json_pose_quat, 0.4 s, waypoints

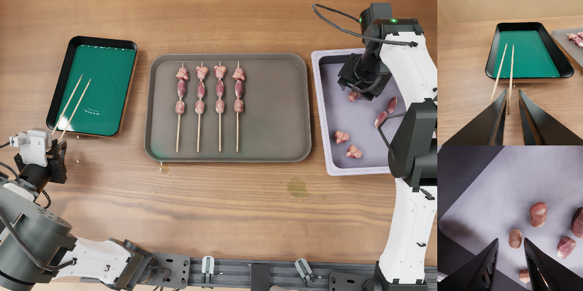R 468 -201 31, 1 1 -100, -47 -88 -1, 40. L 251 492 57, 84 -4 -54, -4 -100 0, 19. Camera 32 53 880, 29 7 -95, 11 -99 -4
{"right": {"position": [0.468, -0.201, 0.031], "rotation": [0.005, -0.970, 0.244, -0.002], "gripper": 0.040}, "left": {"position": [0.251, 0.492, 0.057], "rotation": [0.011, 0.876, -0.017, 0.482], "gripper": 0.019}}

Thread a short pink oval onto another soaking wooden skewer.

{"right": {"position": [0.465, -0.205, 0.021], "rotation": [0.000, -0.968, 0.252, 0.008], "gripper": 0.039}, "left": {"gripper": 0.020}}
